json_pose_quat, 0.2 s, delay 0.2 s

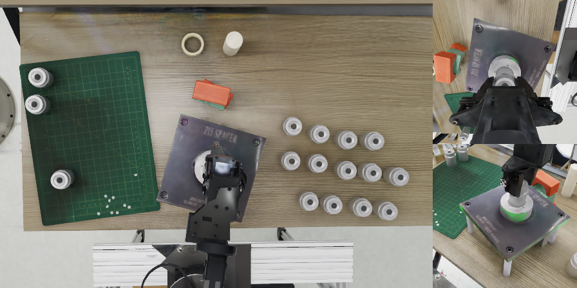R 233 -29 153, 0 0 -100, -100 1 0, 29. Camera 311 2 866, -5 -5 -100, -1 -100 5
{"arm": {"position": [0.233, -0.029, 0.153], "rotation": [0.000, 0.704, -0.711, -0.001], "gripper": 0.029}}

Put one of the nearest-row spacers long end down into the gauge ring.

{"arm": {"position": [0.232, -0.029, 0.142], "rotation": [0.006, 0.704, -0.710, -0.015], "gripper": 0.000}}
